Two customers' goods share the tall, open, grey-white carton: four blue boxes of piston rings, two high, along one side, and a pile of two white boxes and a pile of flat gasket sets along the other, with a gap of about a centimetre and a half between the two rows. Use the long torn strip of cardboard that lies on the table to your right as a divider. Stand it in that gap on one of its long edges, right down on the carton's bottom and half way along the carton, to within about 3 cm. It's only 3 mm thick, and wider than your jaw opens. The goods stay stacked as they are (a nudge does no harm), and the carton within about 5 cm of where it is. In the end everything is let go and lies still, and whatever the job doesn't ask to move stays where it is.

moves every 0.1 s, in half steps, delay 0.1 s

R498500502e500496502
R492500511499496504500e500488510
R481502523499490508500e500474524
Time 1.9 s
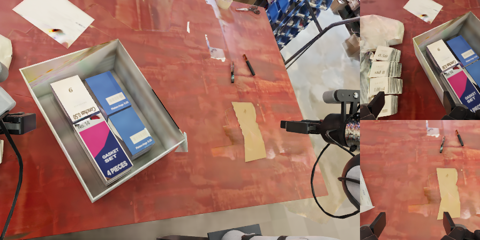C559 R629623321493588547599499516090e634578170 L452619296492586550599501514090e489580148

R470502539500484512500e498458542
R462502560501480518500e499438563
R459502580500476522500e496422585
R461502599502476525500e496410609
R466506618503476525500e494402631
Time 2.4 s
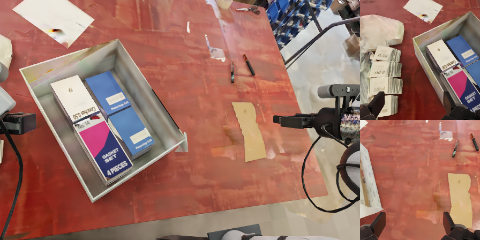C559 R621625328478586546596510528090e634571179 L452619296492586550599501514090e489580148

R475514634505480525500e495402650
R489526646508482524500e493406668
R503542657508488522500e493416682
R520558664511492518500e492428696
R536578667512498514500e493444704
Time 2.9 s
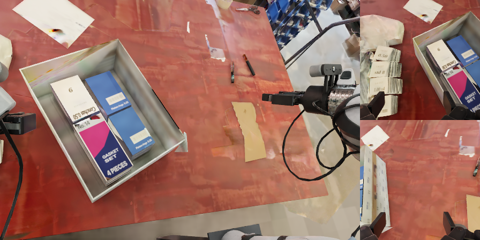C559 R617630348461579547590522538090e633558200 L452619296492586550599501514090e489580148

R555598665513504508500e492460710
R570620657511510504500e493480712
R585640644511514498500e494498710
R596656628508516491500e494516706
R604670607505518485500e494532698
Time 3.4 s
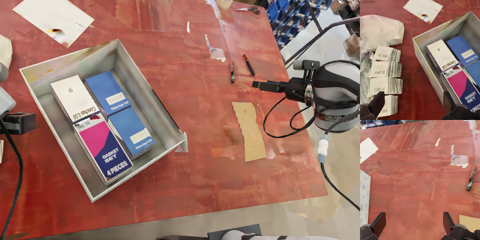C559 R629655375460574555591523535090e632553238 L452619296492586550599501514090e489580148

R608676585502518480500e496546686
R606680564498518477500e497556672
R604676544496518477500e497564658
R599666524494516477500e496568640
R590652511492514476500e498568622
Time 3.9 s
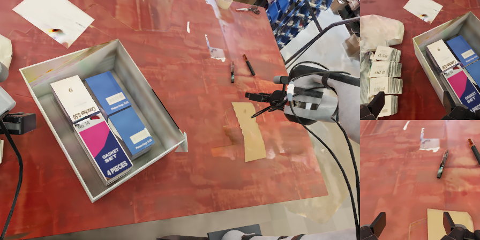C559 R648690382476579556596512523090e632560267 L452619296492586550599501514090e489580148

R579632500492512476500e498564601
R565608498492510478500e497558581
R551580497493506482500e497546560
R538548503496504487500e497532540
R525520509501504492500e498518522
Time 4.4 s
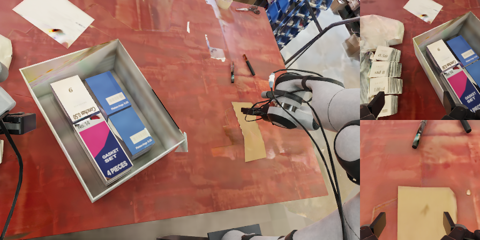C559 R659711379488585551598503518090e632569282 L452619296492586550599501514090e489580148

R516500513503502494500
R510492514505502497500
R508490512
R508490510
R508492510
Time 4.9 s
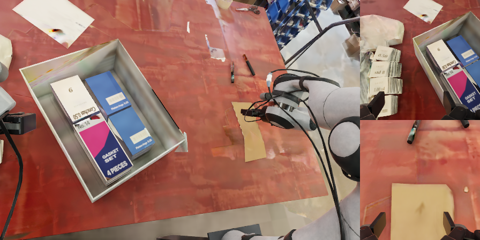C559 R660713379490585551599502517090e632571284 L452619296492586550599501514090e489580148

R507492507
R503496505
hold
hold
hold
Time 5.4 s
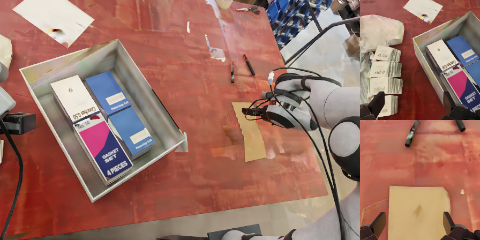C559 R662712380491585552599501516090e631572285 L452619296492586550599501514090e489580148

R496502509
R494504519
R491510547500500500485
R489516569498500500485
R486524587498502500473
R485530591496502499486
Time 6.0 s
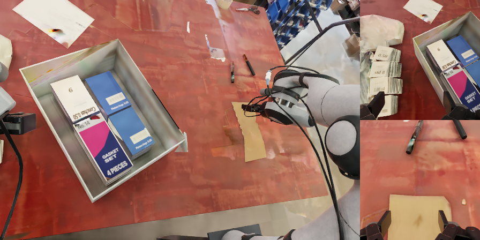C559 R660711388490584554598500518075e631574287 L452619296492586550599501514090e489580148

R488532577496502499488
R492534566494502501492
R494534552496504501493
R498530544496504501493
R500524533
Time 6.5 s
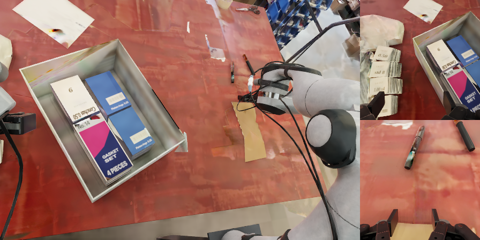C559 R657715400491584553598499518056e629581294 L452619296492586550599501514090e489580148

R500524522
R501524514
R501526508
R501526506
R499526506
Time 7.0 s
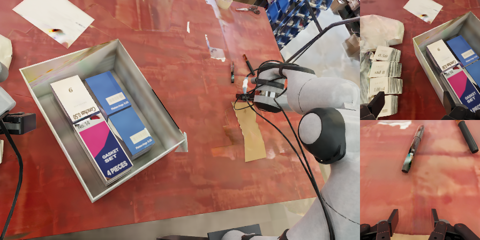C559 R657719403491584553598499518056e628585297 L452619296492586550599501514090e489580148

R499526506
R499522504
R499518504
R499512504
R498512502
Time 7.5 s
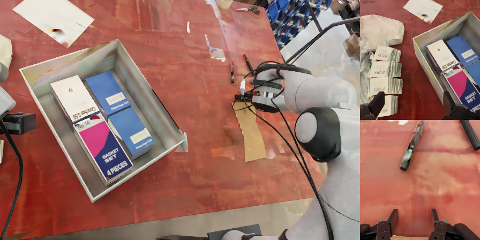C559 R658721403491585553598499518056e628587298 L452619296492586550599501514090e489580148

R498512502
R498512502
R498512502
R498512500
R500512498
R500512498
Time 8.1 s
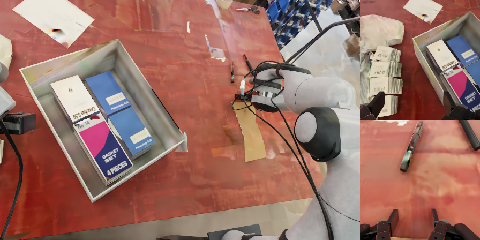C559 R657721404491585553599499517056e628587298 L452619296492586550599501514090e489580148

R500510498
R500510498
R501510496
R501510496
R501510496
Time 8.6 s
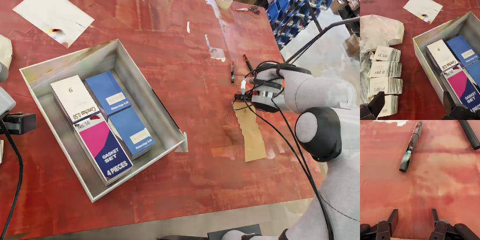C559 R657721404491584553599500516056e629587298 L452619296492586550599501514090e489580148

R501510496
R501510496
R501510494
R502508490
R502506480
R503504472
R505502460498496500500
R506500448498494500500
R506500434496492499500
R506500422496490499500
R504500413496490499500
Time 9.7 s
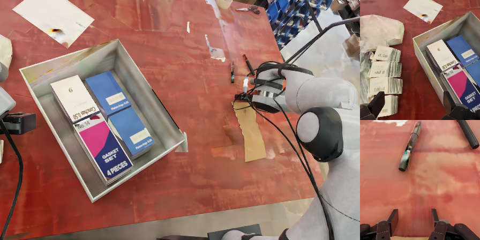C559 R658721402491584553599500516056e630586297 L452619296492586550599501514090e489580148

R501498409496488499500
R497498406494486499500
R495498406494486501500
R493500405496486501500
R491500407496486501500
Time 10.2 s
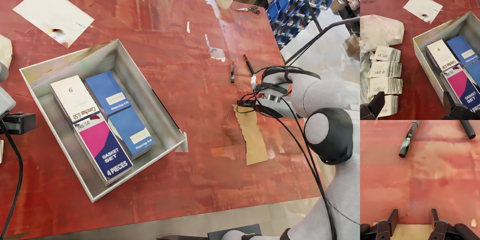C559 R660721395491585552598499518056e631583295 L452619296492586550599501514090e489580148

R493500405496484501500
R493500405495486503500
R494500403495486503500
R496500402495486503500
R496498400496488501500
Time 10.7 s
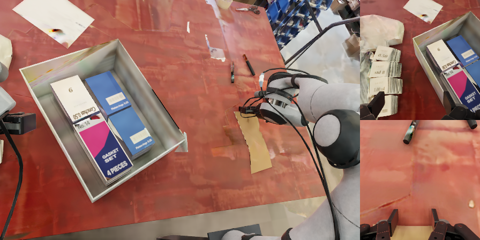C559 R662721385489585551598499522056e633579292 L452619296492586550599501514090e489580148

R498498400496488501500
R499498398496488501500
R501498398498488502500
R502498399498490502500
R500500500500500500500
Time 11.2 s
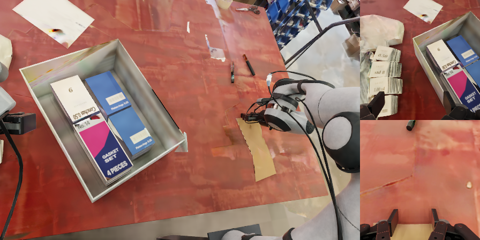C559 R663721378489586550597499524056e634576289 L452619296492586550599501514090e489580148

hold
R497500506
R497500504
R497500495
R496500489
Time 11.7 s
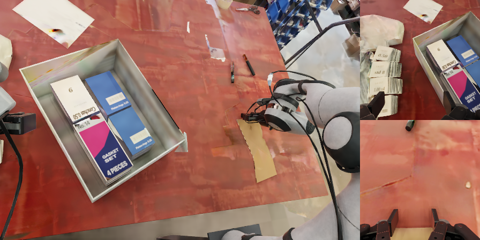C559 R663721378489586550597499523056e634575288 L452619296492586550599501514090e489580148

R490498476498496502500
R487496463498494502500
R487496449498492502500
R486496434498490502500
R491496419498490502500
R493496407498490502500
R498496400498490502500
R501496398498490502500
R501496398498492502500
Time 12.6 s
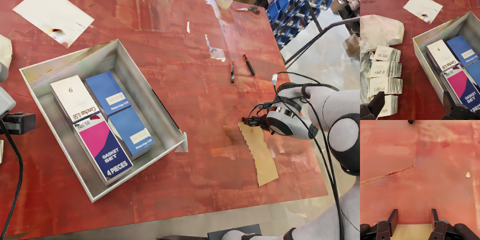C559 R665721371488586549597499525056e635573286 L452619296492586550599501514090e489580148

R502496399498492502500
R502496399498494502500
R500500500500500500500
R500500500
R495500515
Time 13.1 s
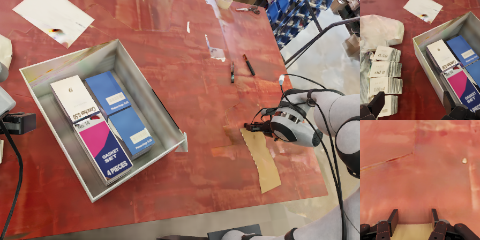C559 R666721366489587549597499524056e636572284 L452619296492586550599501514090e489580148

R494500511
R494500501
R496500489
R495498471498498502500
R494496454
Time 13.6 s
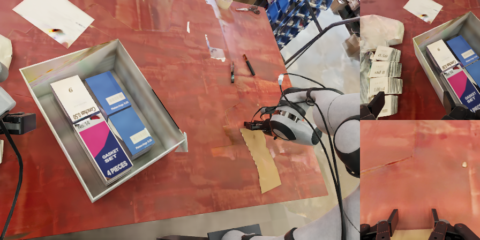C559 R666721367488586549597499524056e636572285 L452619296492586550599501514090e489580148

R493494438498496502500
R493494419496494501500
R497494404496494501500
R499492396496494501500
R504492393498494502500
R504492393498496502500
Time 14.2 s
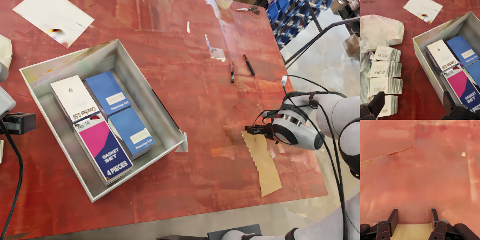C559 R667721361489587548597500524056e637570282 L452619296492586550599501514090e489580148

R505492395500498502500
R505492397500500502500
R504492401
R504492401500500502500
R504492403500502502500
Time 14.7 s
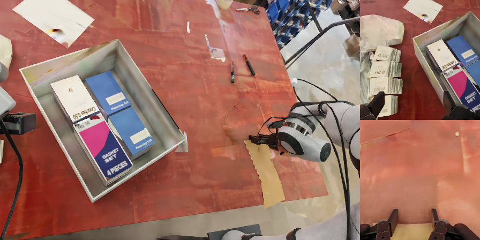C559 R672721349490588547598500521056e638567278 L452619296492586550599501514090e489580148

R500500500
hold
R497500508
R495500505
R490500508
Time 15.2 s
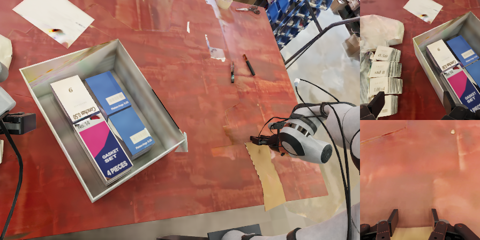C559 R673721350491588547598500519056e639567278 L452619296492586550599501514090e489580148

R490500500
R487498494
R487496473498494500500
R484494456498494500500
R483492440498494500500
R484490422498492500500
R489490406498496500500
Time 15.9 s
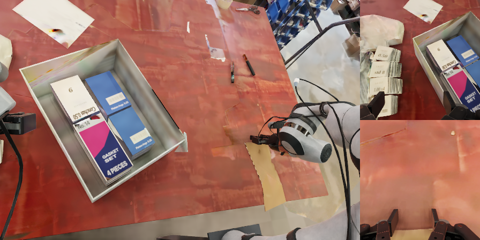C559 R672721350491588547598500519056e639567278 L452619296492586550599501514090e489580148

R495488397
R501488396500502500500
R504488399500504500500
R506488401500506500500
R505488405500506500500
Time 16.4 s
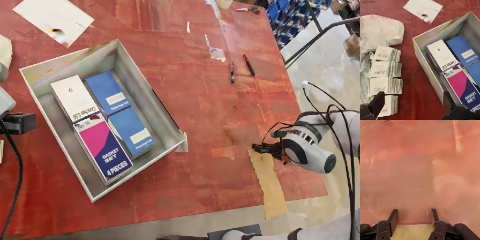C559 R675721337493588546599500515056e640564273 L452619296492586550599501514090e489580148

R504472415
R500456425500502500500
R503444417500500510500
R508432412500498520500
R503436429502498521500
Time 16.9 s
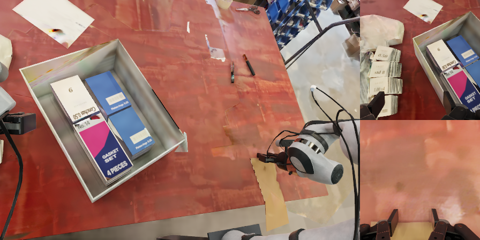C559 R680719325493591541599502513056e642561267 L452619296492586550599501514090e489580148

R500442425505500529500
R495454416504498533500
R497464406501498539500
R501468398501500541500
R501470398500500543500
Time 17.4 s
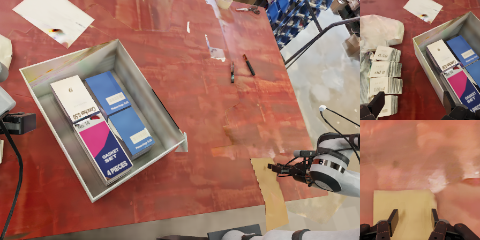C559 R687715311478590538597519512056e646558257 L452619296492586550599501514090e489580148

R500470402500500543500
R501468409499500540500
R508470414499500540500
R511474417497498540500
R514482413494498542500
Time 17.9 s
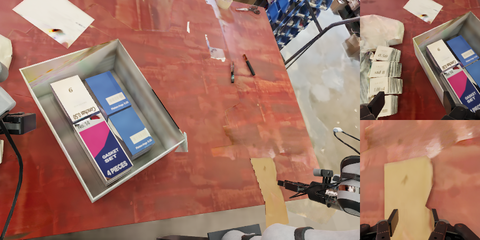C559 R691711293458583537591541511056e654558253 L452619296492586550599501514090e489580148

R517488410490496541500
R519490408490496543500
R519490408490496543500
R521490406490496543500
R521488406490496541500
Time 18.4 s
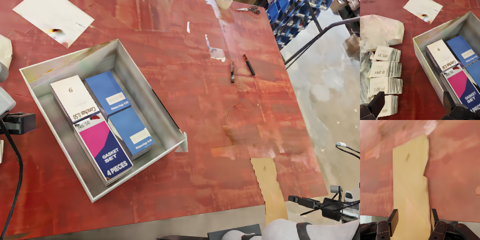C559 R697710278442574534581559509056e663564257 L452619296492586550599501514090e489580148

R510486433492496531500
R509484439495496529500
R504480446497494528500
R504474448497494526500
R506474448498496524500
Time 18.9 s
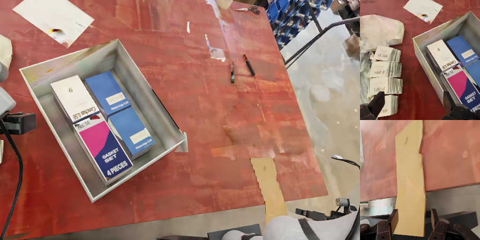C559 R702712265429564529568573506056e676574262 L452619296492586550599501514090e489580148

R502474454498496520500
R499474461501496518500
R496472469501496516500
R495472473501496514500
R495470475502496513500
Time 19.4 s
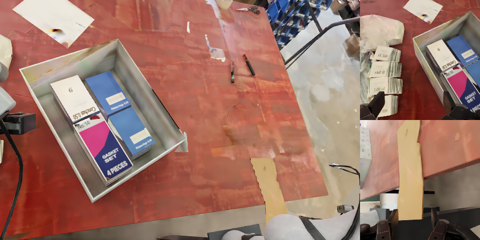C559 R705712259424559527562578504056e682580263 L452619296492586550599501514090e489580148

R492470476502496513500
R492470476504498513500
R490470480504498511500
R489472484504498509500
R488472488504496509500
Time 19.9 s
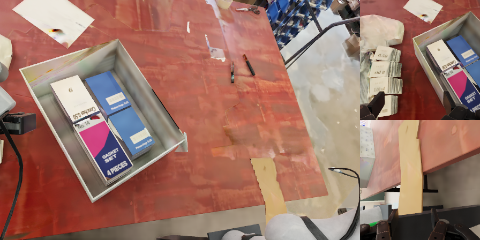C559 R706712256422557527559580503056e685582263 L452619296492586550599501514090e489580148

R485470491505496507500
R485470493505496507500
R485470493505496507500
R487474495505498505500
R492480497
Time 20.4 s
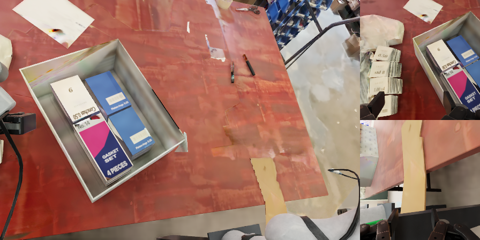C559 R705710256420554526557582504056e685583262 L452619296492586550599501514090e489580148

R496484497
R498488500
R498492502
R497494504
R495498503
